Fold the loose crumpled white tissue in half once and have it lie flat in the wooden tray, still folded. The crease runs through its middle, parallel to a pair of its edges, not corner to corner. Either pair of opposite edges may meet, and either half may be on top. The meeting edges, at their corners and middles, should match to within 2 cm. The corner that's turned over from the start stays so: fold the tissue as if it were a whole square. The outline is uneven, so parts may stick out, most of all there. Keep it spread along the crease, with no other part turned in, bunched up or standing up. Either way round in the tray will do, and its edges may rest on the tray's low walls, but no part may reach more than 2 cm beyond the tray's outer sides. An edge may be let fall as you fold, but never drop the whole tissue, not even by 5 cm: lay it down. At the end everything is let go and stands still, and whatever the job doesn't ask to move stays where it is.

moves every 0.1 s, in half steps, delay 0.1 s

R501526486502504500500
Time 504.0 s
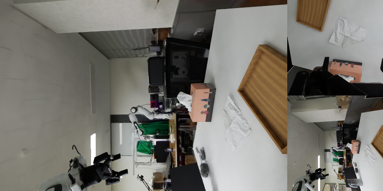C684 R659468293504595469555524580085e568401394

R504554472504506499500
R504578458506510499500
R506568460506510499500
R507572456508512500492
R510572453507512497492
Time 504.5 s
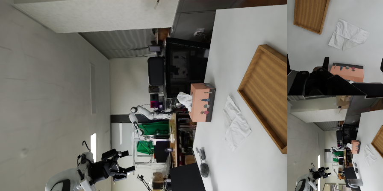C684 R659477290503596472557522579084e571399391

R510580449507514497492
R508564459507512497500
R508568459506512499495
R509570457507512497500
R510578453507514497500
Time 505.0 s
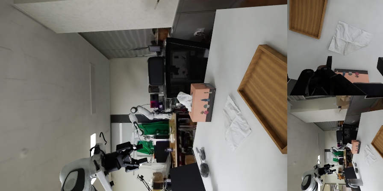C684 R659491282501597476561518577072e580396382

R508562461507512497500
R508568459507512497500
R511570455507514497500
R514576450509516496500
R515560458507514497500
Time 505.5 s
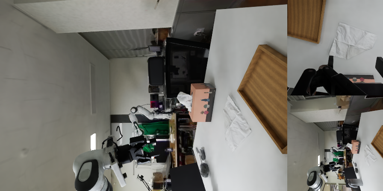C684 R659503277500598479565515575072e587394373

R515566454509514498491
R518570451509514498491
R517578446509514496492
R515562454507512497500
R514568452507512497500
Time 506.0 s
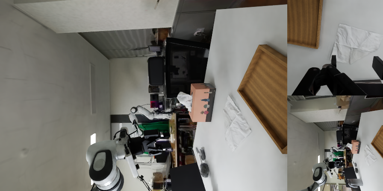C684 R660517269499599485570511571063e597395361

R514570450507512497500
R515578446509514496500
R513562454507512497500
R514568450507510497491
R515572448507510497491
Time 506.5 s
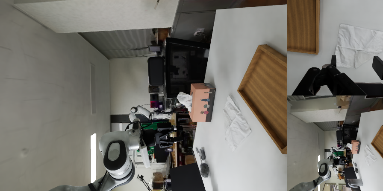C684 R661530263499599489574508566062e606399349

R515580444507510495493
R512564451507508497500
R510570449507508497496
R513574447507508497500
R515582444507508497500
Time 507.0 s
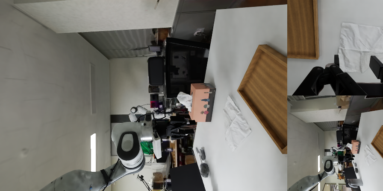C684 R662543256498600494578505562050e614405338

R513566454505506497500
R515572454505506497500
R515576454505508495500
R517582455507508495500
R516590452507506495495
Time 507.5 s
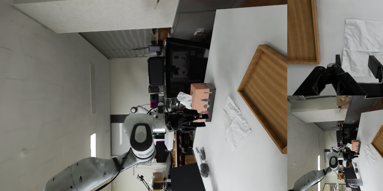C684 R662556250498600497581503558050e620413327

R516594452505506495495
R517590455503506495495
R518570463503504495500
R516558471
R515546477
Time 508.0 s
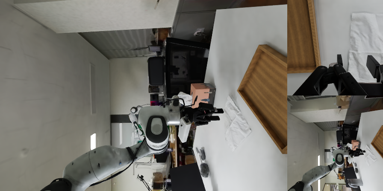C684 R662570245498600500583502556045e625423318

R514538480
R513532484
R513528486
R511524486
R511522486
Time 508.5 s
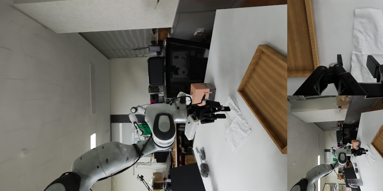C684 R663577243498600500583501556045e626428314

R511522486
R511522488
R511520488
R510514490
R510508490
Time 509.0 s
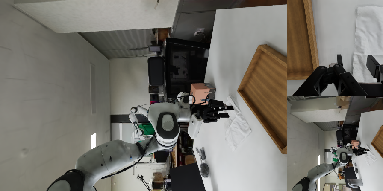C684 R663580242498600500583501556045e627431312

R510504492
R510502492
R509502494
R506502493
R503504495
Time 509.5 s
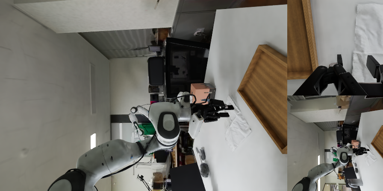C684 R664580241500600500583500556045e627432312

R500504498
hold
hold
hold
hold
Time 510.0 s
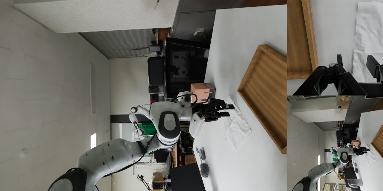C684 R664581241501600500583499556045e627433311

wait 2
R508514502
R511526504
R515532505
R516538503
R514536501
R512532500
R512526500
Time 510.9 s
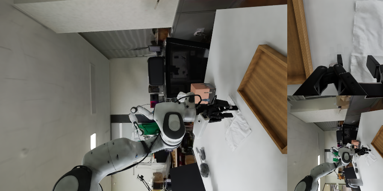C684 R666586242501600501583499556045e628436310

R510518500
R508516500
R506518499
R504520499
R504516499
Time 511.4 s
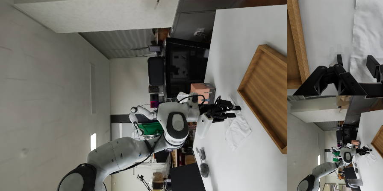C684 R667590242501600501582499557045e629438309

R504512499
R504506501
R504506501
R504506503
R502506502
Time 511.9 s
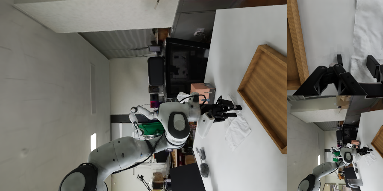C684 R667590242501600501582499557045e630439308

R500506502
R498506502
R498506502
R498506502
R498506502
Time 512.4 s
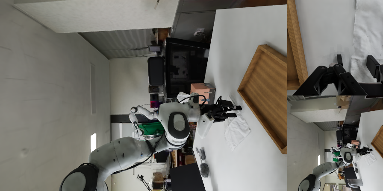C684 R668591242501600500583499556045e630439309

R498506502
R498506502
R498508502
R498508502500500502460
R498508502500500502460
R496508501500500502460
R485512501502500502474
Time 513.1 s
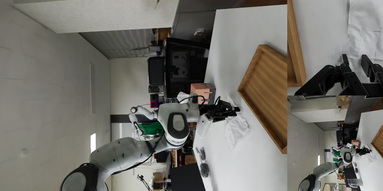C684 R669590241501600499583500556012e631439309

R486516507502500502489
R489512506502500500492
R489512506502500500492
R489512506502500500492
R489512506
R489512506
R489512506
R489512506
R489512506
R489512506
R489512506
R489512506
R489512506
R489512506
R489512506
R489512506
R495486505
R501460506
R507422507
R510388510
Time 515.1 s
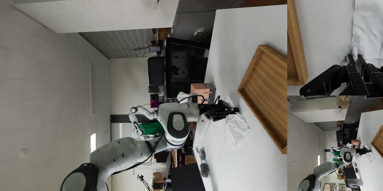C684 R669589241501600499583500556009e631438310

R507352514
R500328518
R487360524505500505492
R476358528505500505492
R470356529503500505492
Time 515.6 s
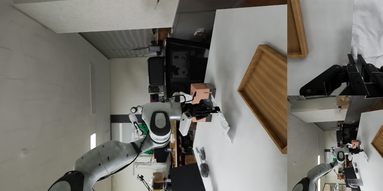C684 R675568239502600499583499555009e628427316

R461348521
R450338516503498505492
R431340510503496507492
R413346505501496506492
R390366498501494506492
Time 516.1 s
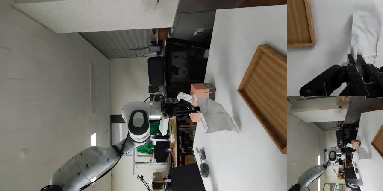C684 R672544237502600499584498554009e621416324

R373386493501490504492
R365412491501490504492
R365434491501490504492
R378448496501490504492
R386460499503490505492
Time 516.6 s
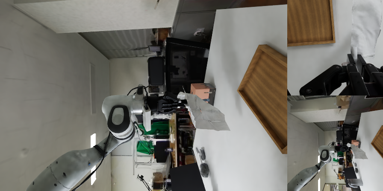C684 R653531231503600498584499554009e613409329

R388466500503490505492
R390470500503490505492
R388472498503490505492
R386472499504490503492
R388472500504490503492
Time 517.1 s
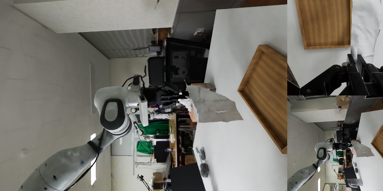C684 R637530226501600498583500556009e608408328

R388474500504490503492
R390474498504490503492
R394474499506490501492
R394476497506490501492
R397476493506490501492
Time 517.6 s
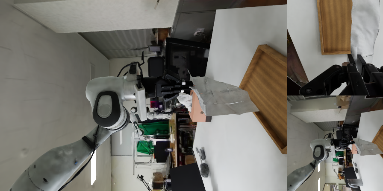C684 R619529221500600498581501558009e604408326

R404476491504492501492
R428478494504492499492
R440482496504492499492
R447486498506492499492
R452488496506494499492
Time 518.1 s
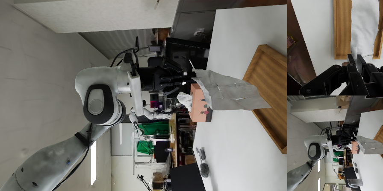C684 R607528218500600498580502560009e601408325

R454490497506494499492
R458490498504494499492
R464490499504494499492
R467488501505494497492
R469486502505494497492
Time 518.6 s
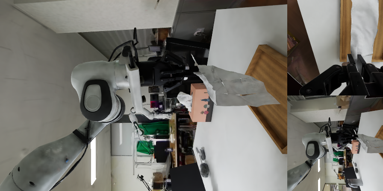C684 R601528217499600498580502560009e599409324

R467486501505494497492
R469486504504494499492
R474488505504496499492
R480488508506496499492
R484488509506496499492
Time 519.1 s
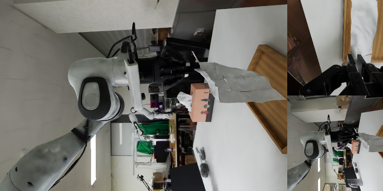C684 R598528215499600498579502561009e599409323

R486488509504496499492
R486488507504496499492
R486488509504496499492
R486488507504496499492
R489488506
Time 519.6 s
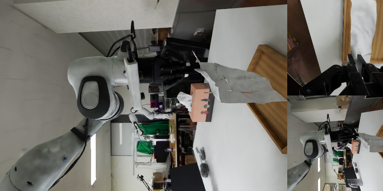C684 R597527216499600499579501561009e598409323

R495492505
R501494504
R505496505
R505496505
R505496505
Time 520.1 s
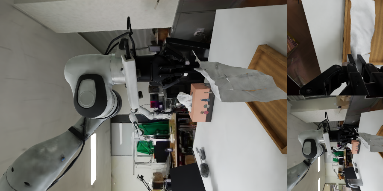C684 R596527216500600500578500562009e598409323

R503496505
R501496504
R499496504
R499498504
R499500504
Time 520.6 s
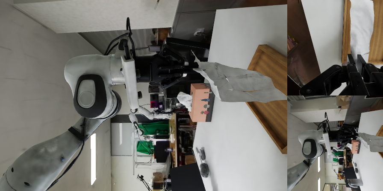C684 R596526216500600500578500562009e598409323

R499502504
R499502504
R499502504
hold
hold
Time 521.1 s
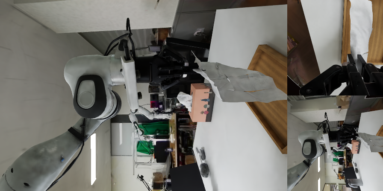C684 R596526217500600501578500562009e598409324

hold
hold
R497530495
R493560493
R504582499
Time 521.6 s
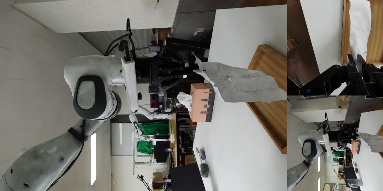C684 R596527218500600501578499562009e598409323

R516600503
R536602513
R549596520
R540568512
R543560517
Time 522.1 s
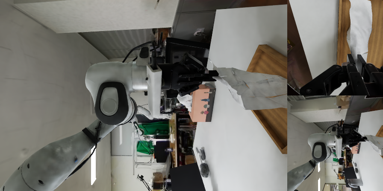C684 R601542223500600501578499563009e599411321

R547560520
R536550513
R541560519
R543570519
R534560511
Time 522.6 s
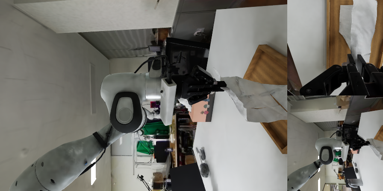C684 R608549228500600501577499563009e602412320

R536570513
R538578514
R529566508
R524572503
R517574497
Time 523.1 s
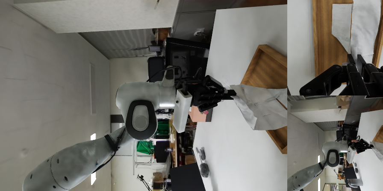C684 R614559233500600501577499563009e605415317

R499576484
R485576473
R473576462
R469572453
R475560454
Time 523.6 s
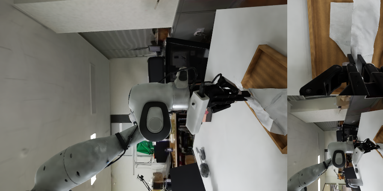C684 R612569232499600501579500562009e605420312

R480556457
R488552461
R491548465
R492544468
R494542470
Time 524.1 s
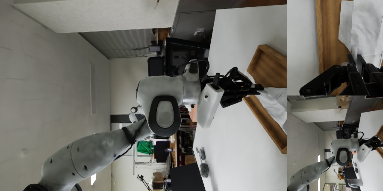C684 R608574229499600501579500561009e604425308

R493540472
R495540473
R495542474
R495540474
R497536477
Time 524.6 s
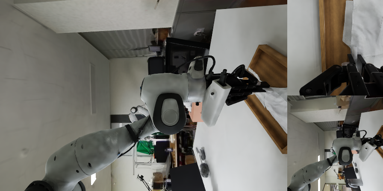C684 R607577228499600501579500561009e604427306

R498530477
R500526480
R500524480
R500524482
R500524482
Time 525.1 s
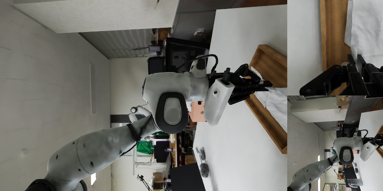C684 R607578227499600501579500561009e604429305

R499522484
R500518488
R500510492
R501502496
R500494500
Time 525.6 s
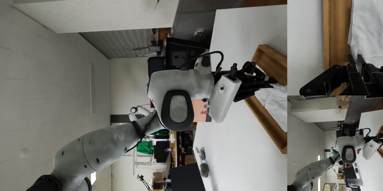C684 R607582225500600500578500562009e604432303

R500492502
R499492504
R499492506
R499492506
R499492506
R499492506
R499492506
R499494506
R499494506
R500496508
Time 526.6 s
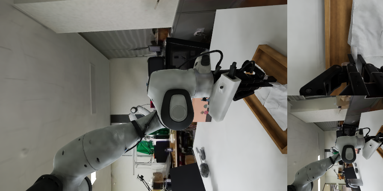C684 R607582224500600500578500562009e604432303

R500498508
R499500506
hold
hold
hold
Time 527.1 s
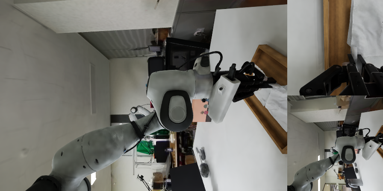C684 R607581225500600500578500562009e604431303

hold
R500500500500500500526
R500500500500500500526
R502466500500500500531
R504432503500500500518
